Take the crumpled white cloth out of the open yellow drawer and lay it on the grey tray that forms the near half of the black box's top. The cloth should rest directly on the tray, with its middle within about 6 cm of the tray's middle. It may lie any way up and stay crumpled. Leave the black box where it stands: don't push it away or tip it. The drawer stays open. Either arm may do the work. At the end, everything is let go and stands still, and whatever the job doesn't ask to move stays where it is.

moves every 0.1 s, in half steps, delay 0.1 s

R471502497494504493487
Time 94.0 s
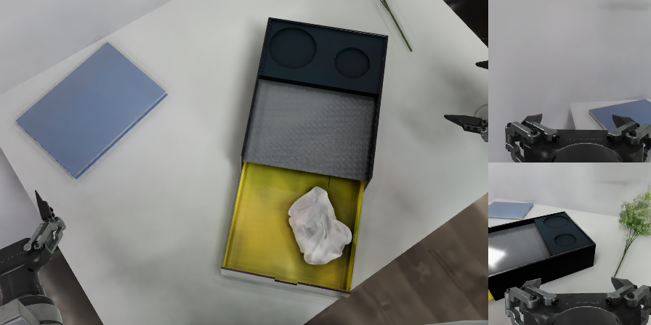C569 R576704355431558543554501584103e649657234 L411707310456526586589498546104e491700170

R441502497486508486487
R417494492487504484491
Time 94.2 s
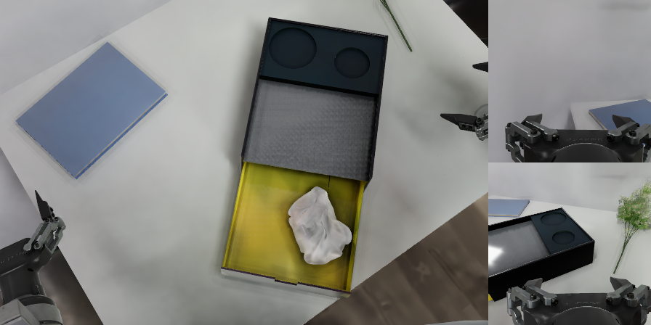C569 R574706356435562543557503582096e649657235 L411707310456526586589498546104e491700170

R418494483489504485500e523482558
R418496475486506486500e561396592
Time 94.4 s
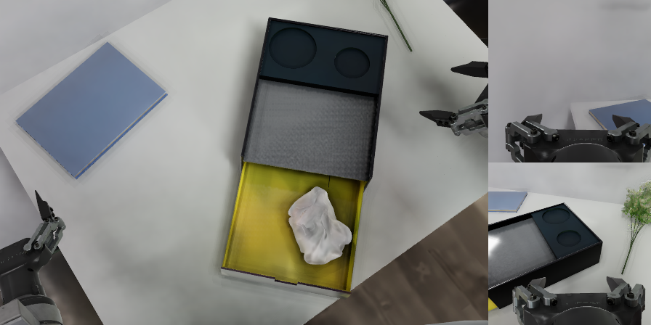C569 R566706355440568542560503580091e651655241 L411707310456526586589498546104e491700170

R421502465482506485500
R430512454481504482500
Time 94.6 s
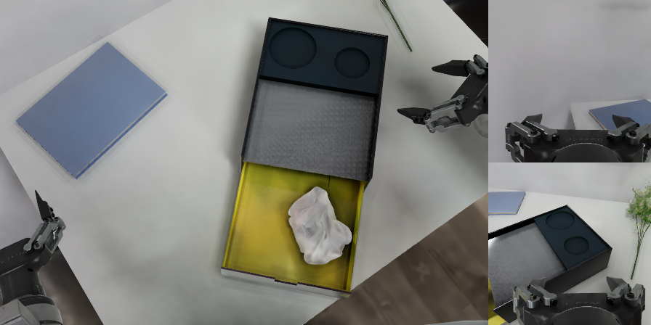C569 R558705354445572541563504578091e656646251 L411707310456526586589498546104e491700170

R436512449484504481500
R438510450483504483500e492424636
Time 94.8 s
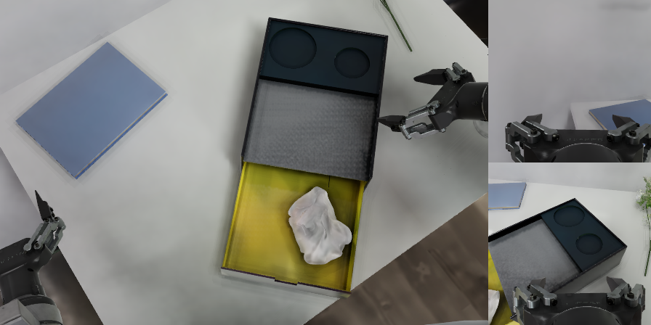C569 R552706350451578538566505575091e660633265 L411707310456526586589498546104e491700170

R439508446485504483500
R444508446485506483500
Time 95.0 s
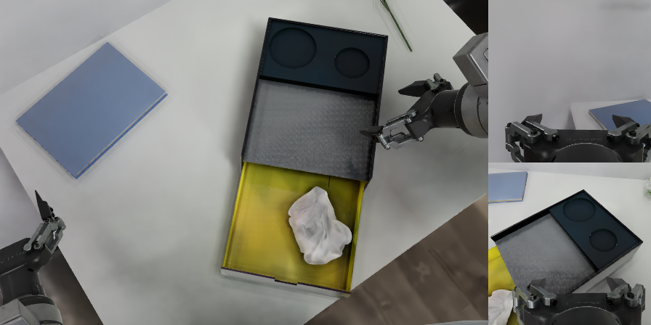C569 R546707346457584534568505573091e659626279 L411707310456526586589498546104e491700170

R441506441484504485500
R465502467493500491500
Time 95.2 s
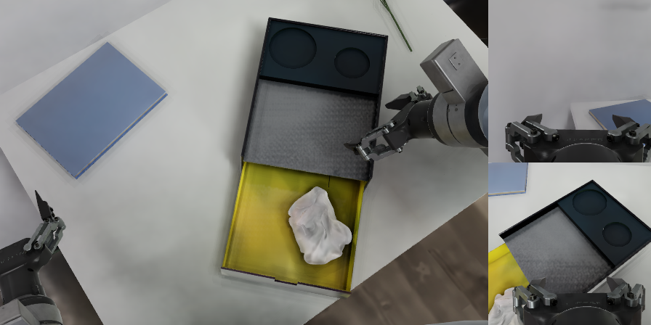C569 R540708340463588530571505571091e655622292 L411707310456526586589498546104e491700170

R473504464493502491500
R467510447486508486500
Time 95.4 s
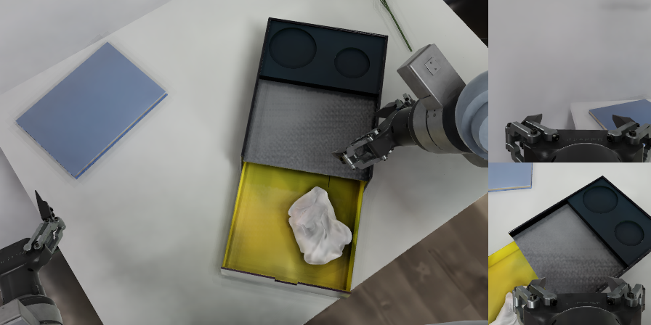C569 R537709337466590528571505570091e650618302 L411707310456526586589498546104e491700170

R457508434485506483500
R467510436485506483500
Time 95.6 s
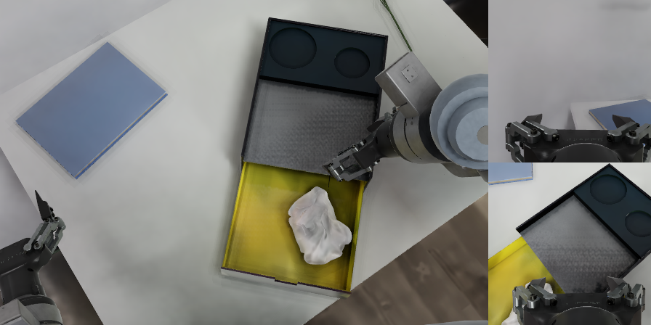C569 R533710331472593524574505567091e642613313 L411707310456526586589498546104e491700170

R474510434485506483500e400468586
R479512438487506484500e407480569
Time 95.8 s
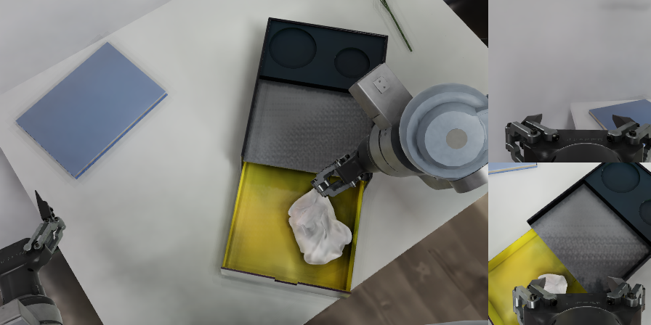C569 R530711324479596520576504564091e631608323 L411707310456526586589498546104e491700170

R484508457490504492500
R493508467492504493500
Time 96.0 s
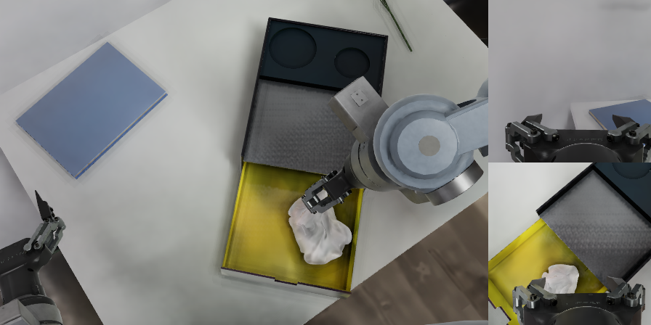C569 R528712318484597515578503563091e622606330 L411707310456526586589498546104e491700170

R499508465493506491500
R496506466492504493500
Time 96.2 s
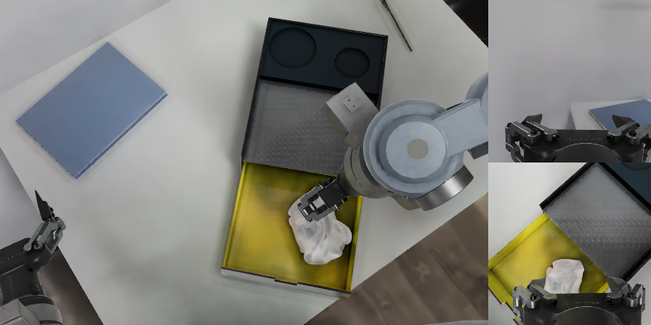C569 R528713315486598514579502561091e618605332 L411707310456526586589498546104e491700170

R497506473494502493500
R499506480496502494500
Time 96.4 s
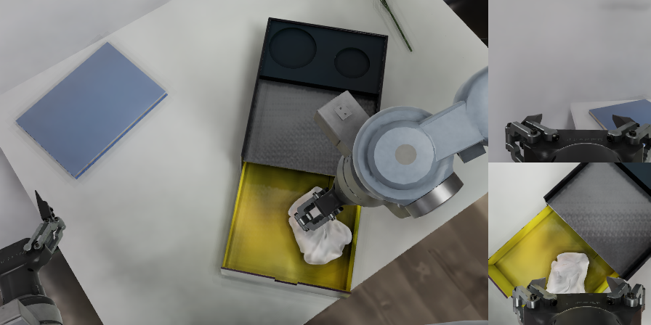C569 R528713312489599511580502560091e614605335 L411707310456526586589498546104e491700170

R501504481495502496500
R499502485
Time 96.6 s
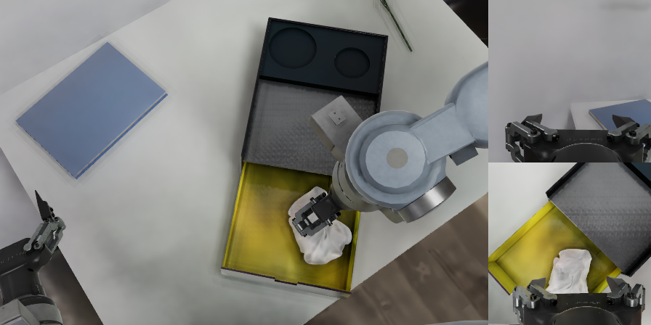C569 R528714310491599510580501560091e611604336 L411707310456526586589498546104e491700170

R499502487497502497500
R501504486
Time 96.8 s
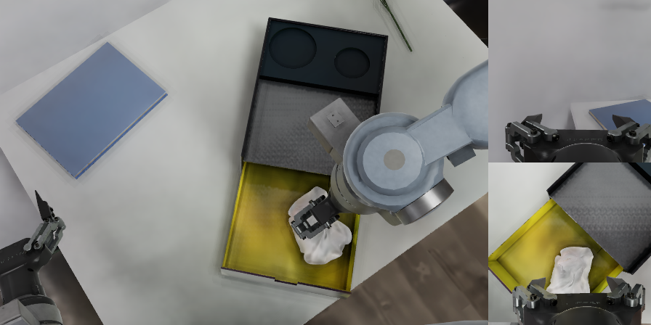C569 R527714309492599509580501559091e610604337 L411707310456526586589498546104e491700170

R500504489497502497500
R501504487
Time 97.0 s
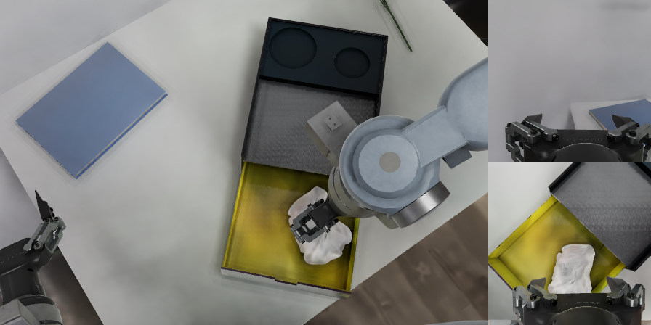C569 R528714307493599508581501559091e608604337 L411707310456526586589498546104e491700170

R498502493
R501500496
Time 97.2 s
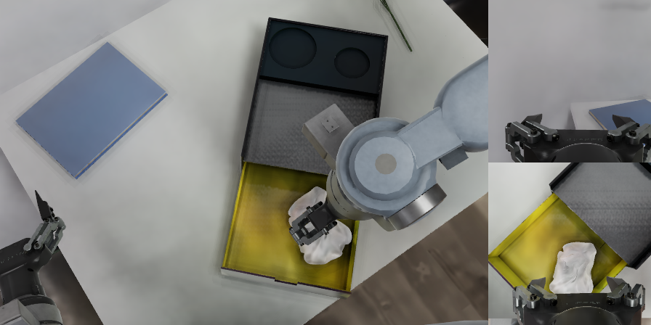C569 R527714307493599508581501559091e607604338 L411707310456526586589498546104e491700170

hold
hold
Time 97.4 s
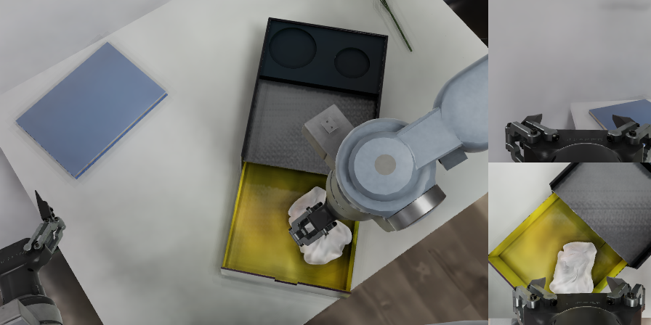C569 R527714306493599508581501559091e607604338 L411707310456526586589498546104e491700170

hold
hold
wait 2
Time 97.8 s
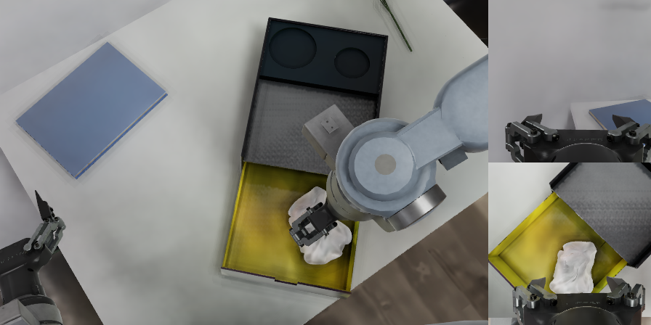C569 R527714306493599508581501559091e607604338 L411707310456526586589498546104e491700170

hold
R497530503502502501500
R493554506503502503500
R499546504
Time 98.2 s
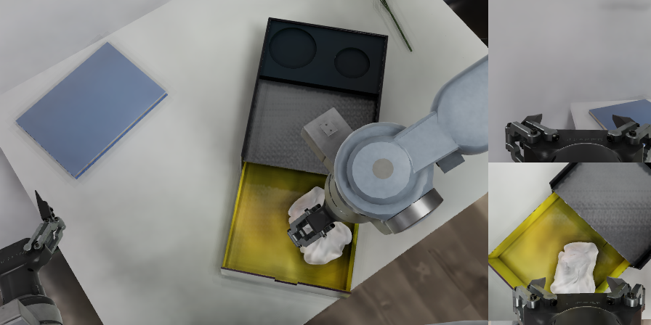C569 R527718307492599509581501558091e606606339 L411707310456526586589498546104e491700170

R500538504
R495538507
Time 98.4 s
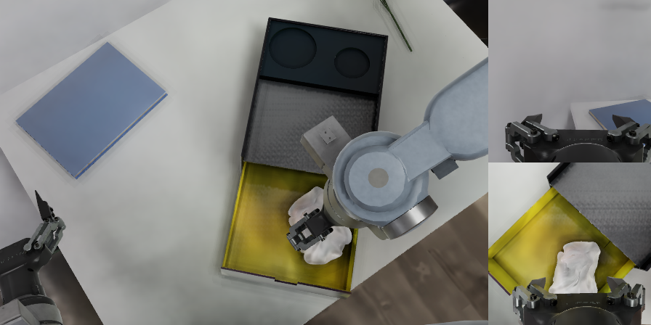C569 R527722307492599509582501558091e604608340 L411707310456526586589498546104e491700170

R497538507503500499500
R497532507
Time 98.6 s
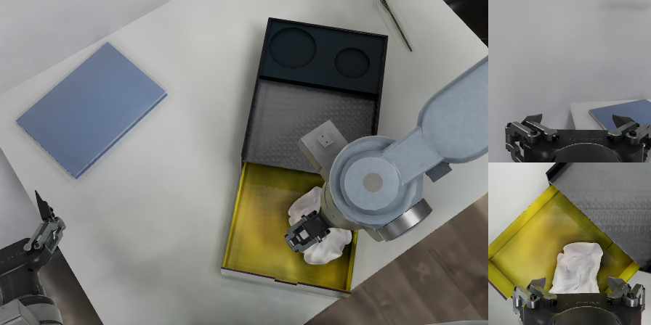C569 R526726307492599509582501558091e602609340 L411707310456526586589498546104e491700170

R498520506e499520502
R499516504e502520501
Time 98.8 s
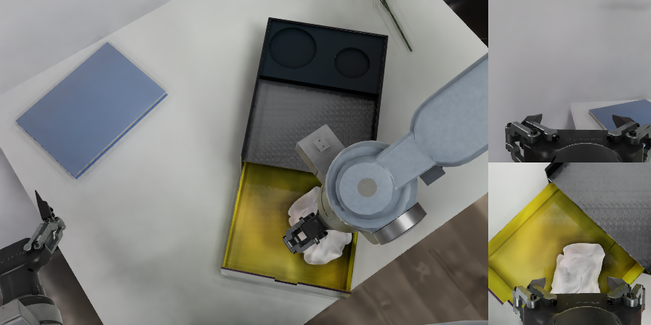C569 R526728307493599509582501558091e601611341 L411707310456526586589498546104e491700170

R496516505
R498516506
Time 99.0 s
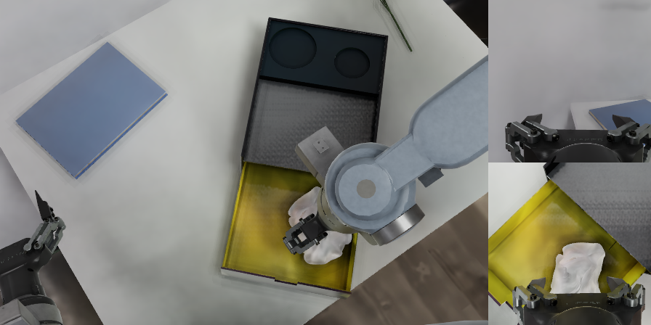C569 R526730307493599509582501558091e601613341 L411707310456526586589498546104e491700170

R498514506
R499514504
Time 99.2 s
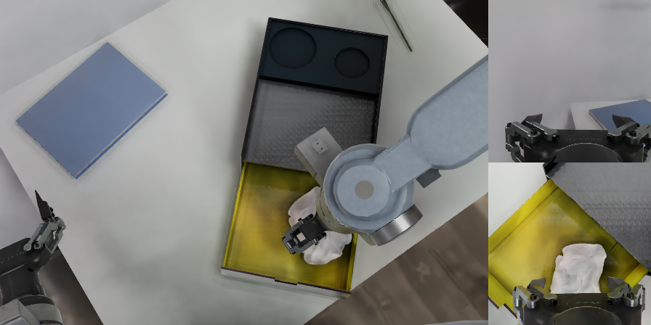C569 R526731308493599509582501558091e600614341 L411707310456526586589498546104e491700170

R496514505
R498516506
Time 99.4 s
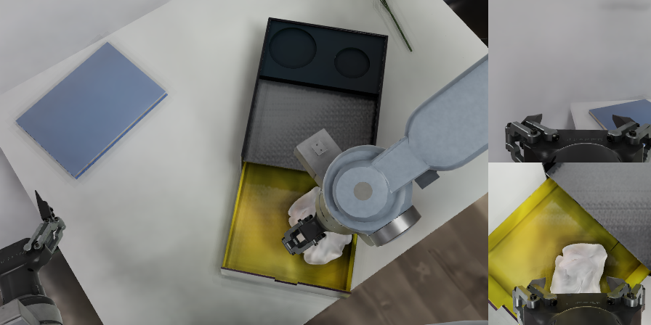C569 R526732308493599509582501558091e600614341 L411707310456526586589498546104e491700170

R498510506
R499506504
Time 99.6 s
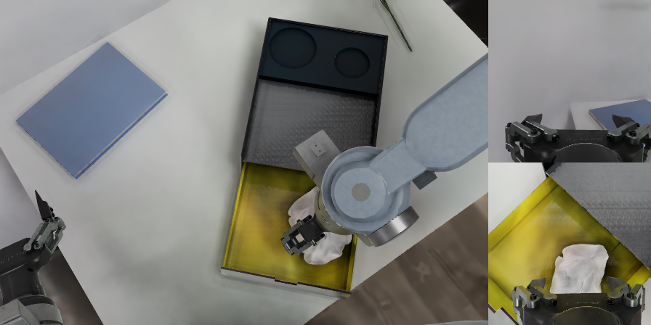C569 R526733308493599509582501558091e599615341 L411707310456526586589498546104e491700170

R499502504
hold
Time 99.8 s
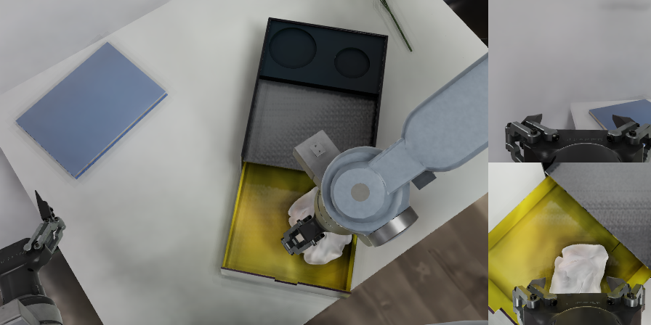C569 R526734308493599509582501558091e599615341 L411707310456526586589498546104e491700170

hold
hold
hold
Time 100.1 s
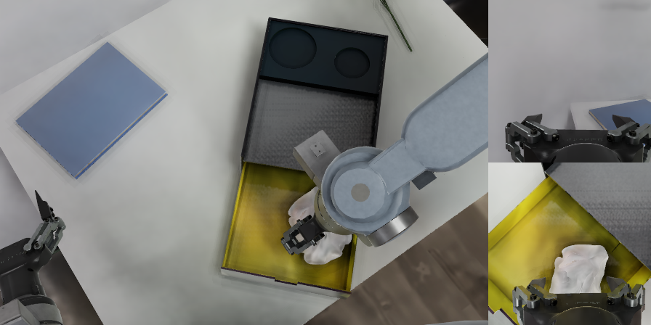C569 R526734308493599509582501558091e599615341 L411707310456526586589498546104e491700170

hold
R500500500502500501465
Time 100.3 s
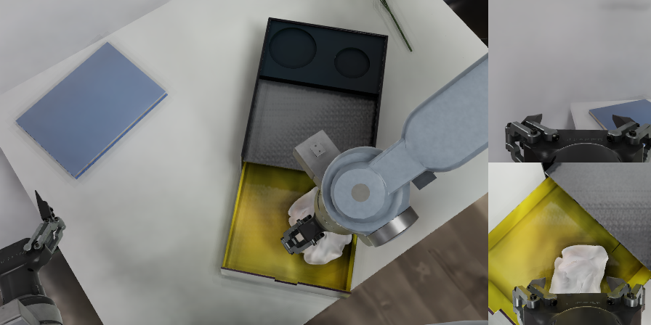C569 R526734308493599510582501558091e599615341 L411707310456526586589498546104e491700170

R500500500502502501465
R503500497498500499474
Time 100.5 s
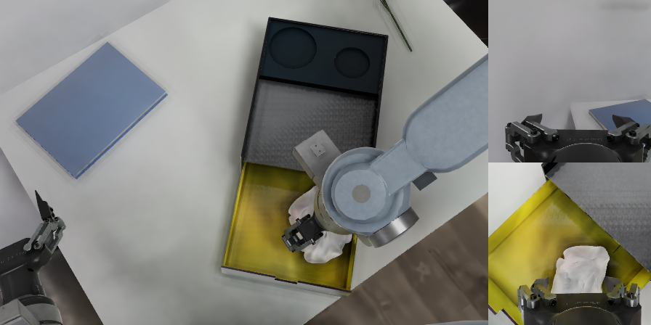C569 R525733309492599511582500558076e599615341 L411707310456526586589498546104e491700170

R501502498498502499485
R501502498498502499485
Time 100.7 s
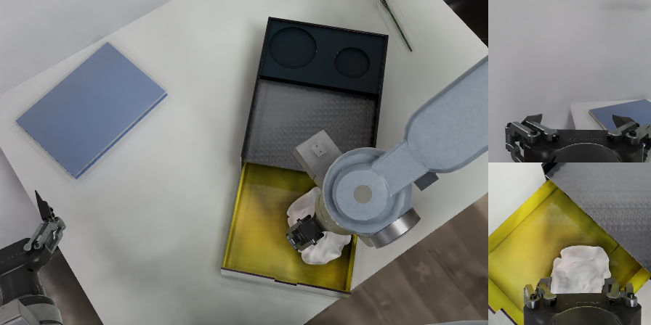C569 R525733309492599511581500558071e600615341 L411707310456526586589498546104e491700170

R501502498500502500485
R496482494
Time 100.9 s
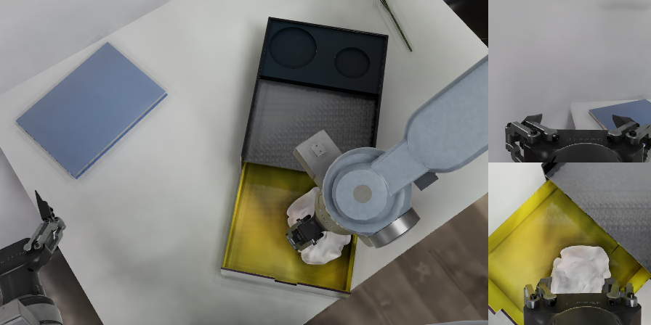C569 R525733309492599511582501558071e599615341 L411707310456526586589498546104e491700170

R489460489
R484426492501498503490
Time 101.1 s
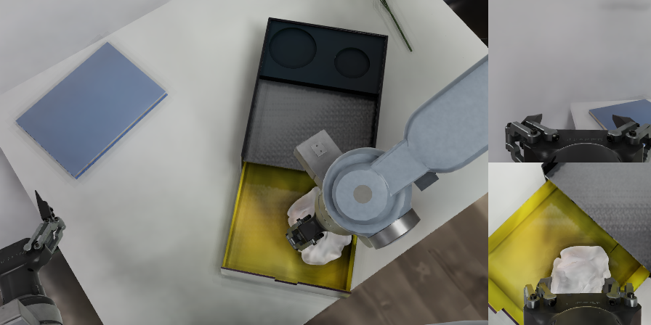C569 R525731308492599511582500557071e600614341 L411707310456526586589498546104e491700170

R484406498506498507490
R489400511508500507490
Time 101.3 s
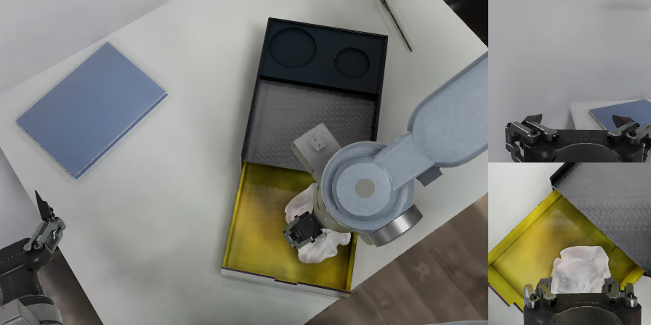C569 R524723308491599512582500557071e601610341 L411707310456526586589498546104e491700170

R493402519506500507490
R495442513
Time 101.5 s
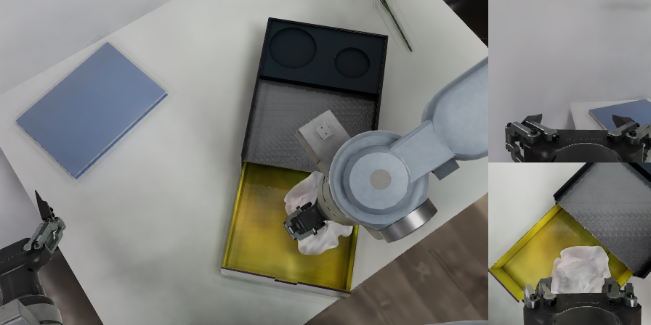C569 R523713309489598515582500557071e605606339 L411707310456526586589498546104e491700170

R497480503
R503498497
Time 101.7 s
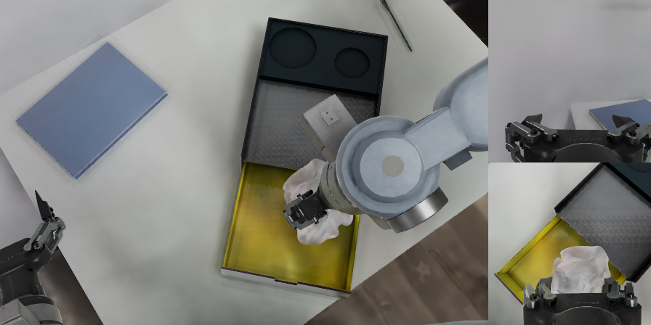C569 R522708311487598516582501557071e608604338 L411707310456526586589498546104e491700170

R503498497
R501498496
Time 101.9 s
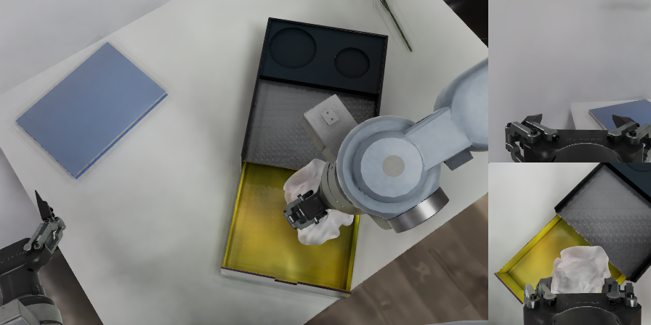C569 R522708311487598516582501557071e608604338 L411707310456526586589498546104e491700170

R501498496
hold
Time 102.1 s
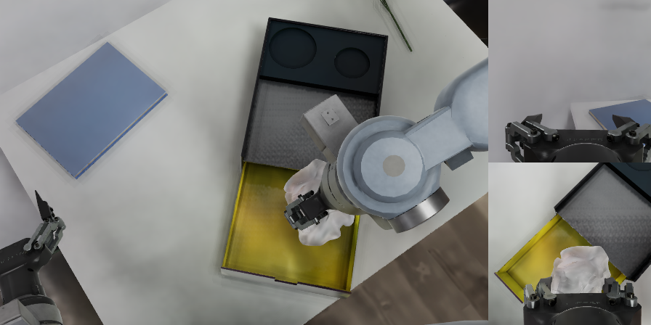C569 R522708311488598516582501557071e608604338 L411707310456526586589498546104e491700170

hold
R500498528
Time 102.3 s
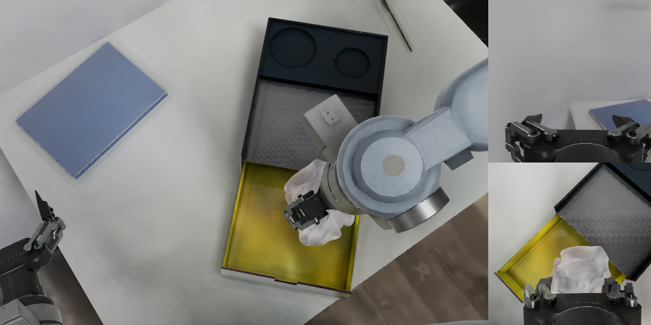C569 R522708311488598516582501557071e608604337 L411707310456526586589498546104e491700170

R500496560
R500494577
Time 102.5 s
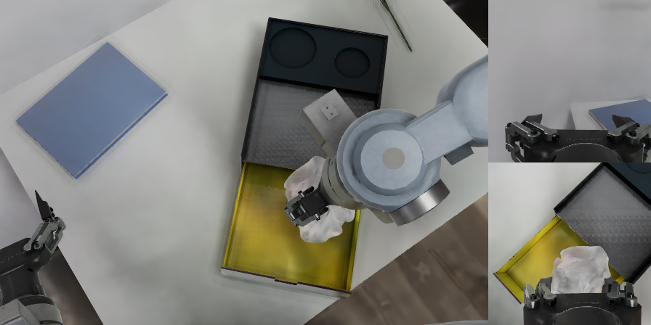C569 R523708315488598515581501558071e611604336 L411707310456526586589498546104e491700170

R499500579
R500506577
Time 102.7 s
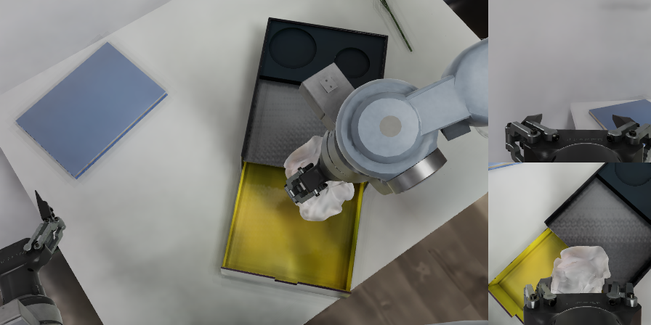C569 R522707321488598515581501558071e614604335 L411707310456526586589498546104e491700170

R501506582
R500514577
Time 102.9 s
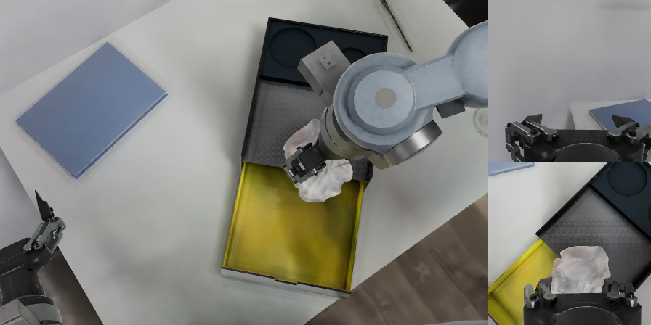C569 R522708328488598514581502558071e616604334 L411707310456526586589498546104e491700170

R501522569
R504526555
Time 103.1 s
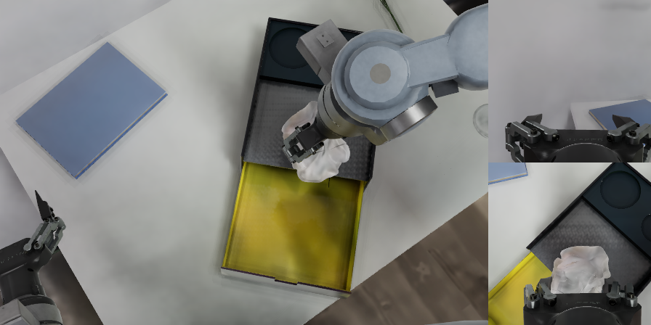C569 R522709335487598515581502558071e617605333 L411707310456526586589498546104e491700170

R504522545
R504514529
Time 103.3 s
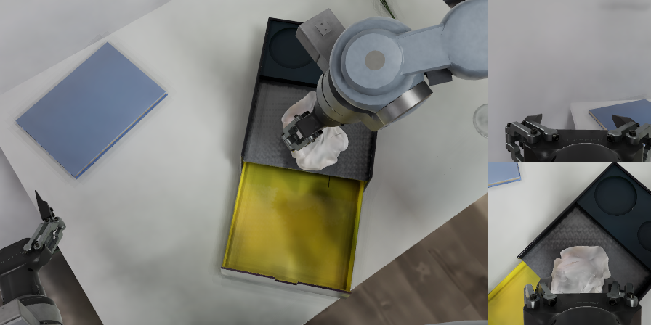C569 R522711340487598515582502558071e617605333 L411707310456526586589498546104e491700170

R503516520
R502522516
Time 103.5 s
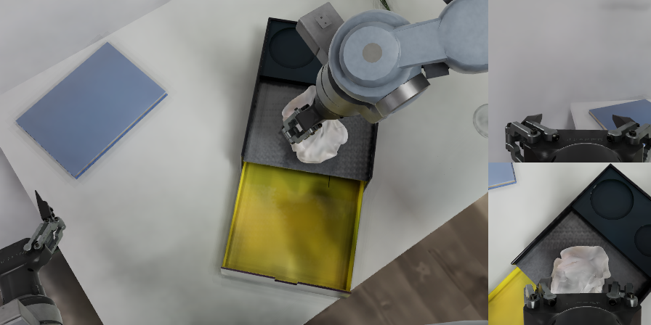C569 R522712342487598515582502557071e617606333 L411707310456526586589498546104e491700170

R504522512
R505518510
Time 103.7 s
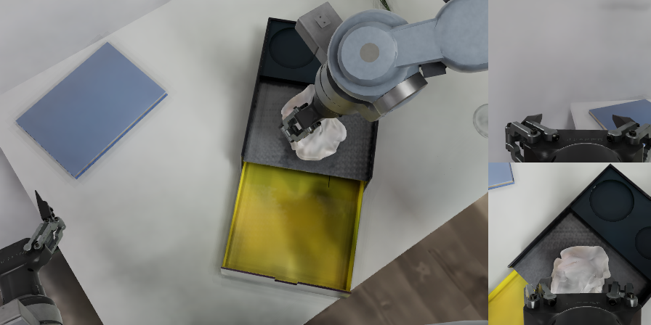C569 R522714343487598515582502557071e616606334 L411707310456526586589498546104e491700170

R503516510
R503516510e490494505
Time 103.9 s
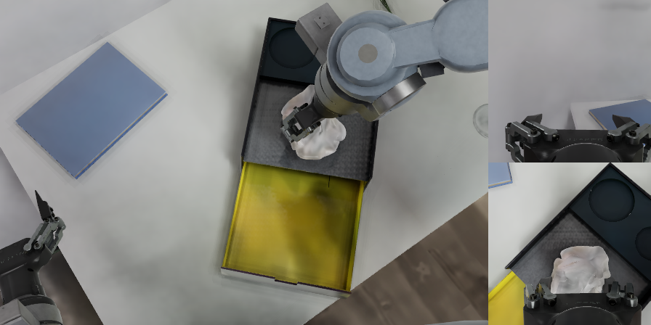C569 R522716344487598515582502557071e616606334 L411707310456526586589498546104e491700170

R501514509e490492505
R501510513
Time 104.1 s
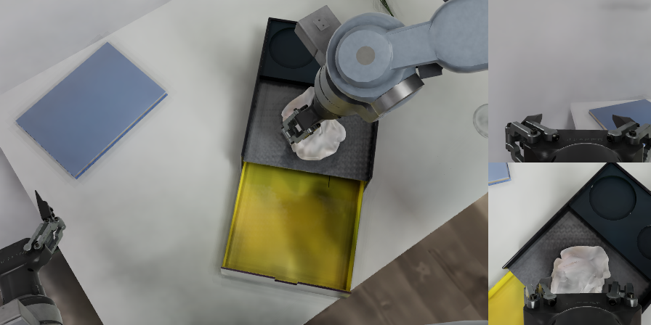C569 R522717344488598514582502557071e615606334 L411707310456526586589498546104e491700170

R502508511
R502506507
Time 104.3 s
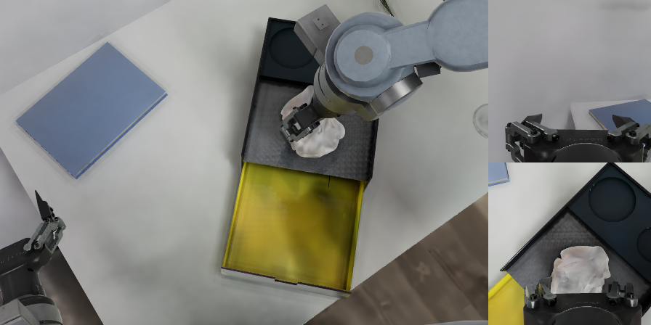C569 R522718345488598515582502557071e615606335 L411707310456526586589498546104e491700170

R500504504
R501504503
